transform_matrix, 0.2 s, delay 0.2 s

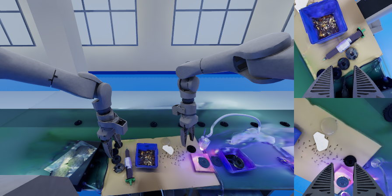R 240 -204 73, -16 -11 -98, 61 -80 -1, 61. L 175 193 77, -3 -6 -100, -93 38 0, 61. Base. Camera -243 25 602, 89 0 -46, 0 -100 0
right matrix: 0.780 0.605 -0.159 0.240 0.596 -0.796 -0.107 -0.204 -0.192 -0.011 -0.981 0.073; gripper: 0.061
left matrix: -0.379 -0.925 -0.026 0.175 -0.923 0.380 -0.064 0.193 0.069 0.000 -0.998 0.077; gripper: 0.061
base: 0.000 0.000 0.000

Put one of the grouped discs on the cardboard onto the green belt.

right matrix: 0.783 0.592 -0.191 0.245 0.576 -0.806 -0.135 -0.232 -0.234 -0.005 -0.972 0.056
left matrix: -0.379 -0.925 -0.029 0.174 -0.923 0.380 -0.064 0.193 0.070 0.002 -0.998 0.052; gripper: 0.063
